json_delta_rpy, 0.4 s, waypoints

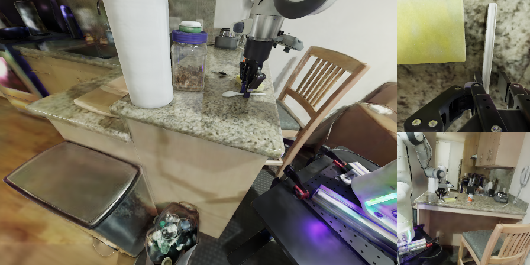R 441 185 13, 1 -2 -100, -95 31 -1, 24. Camera 100 570 238, 64 -38 -66, -47 -88 6

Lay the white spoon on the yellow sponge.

{"arm": {"position": {"x": 3.3, "y": 4.1, "z": -0.1}, "rotation": {"roll": 0.9, "pitch": 0.4, "yaw": -0.7}, "grip": 0.00}}
